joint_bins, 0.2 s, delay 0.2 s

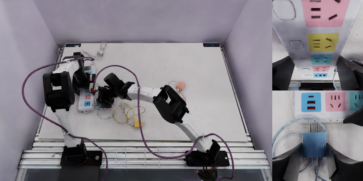R joints 54 143 110 -10 -31 -25, 302 237 32, -4 81 -59, 100 5 1, 43. L joints 5 122 91 -59 2 1, 365 331 33, 0 -3 -100, 7 -100 3, 80. Camera -179 11 962, 52 3 -86, 1 -100 -3

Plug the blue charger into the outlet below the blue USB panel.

128 128 128 128 128 128 0 128 128 128 128 128 128 192
